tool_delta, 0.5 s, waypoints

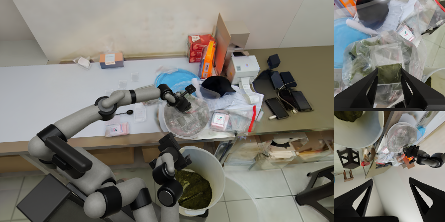R 54 753 367, 44 61 66, -58 -37 72, 89. L 108 942 711, 50 82 30, 55 -3 -84, 48. Camera 1140, 0 81 58, 100 0 0

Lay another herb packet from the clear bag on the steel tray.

L529497439501500500481
